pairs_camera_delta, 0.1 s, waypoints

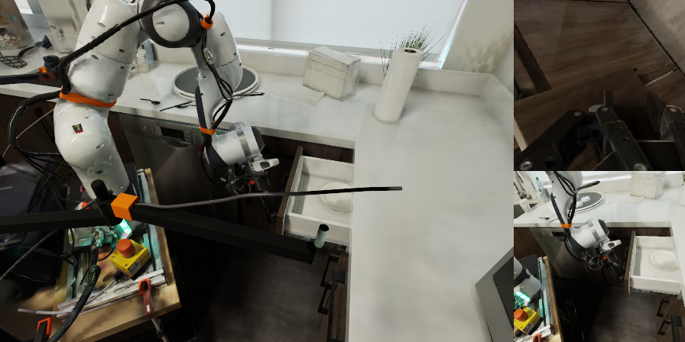R 53 169 945, 34 94 -3, -30 14 94, 36. Camera 615, 0 -76 -65

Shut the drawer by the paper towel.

position x=+99 y=+15 z=-30 rotation rx=-0.9 ry=+0.5 rz=-2.3 grip=-1
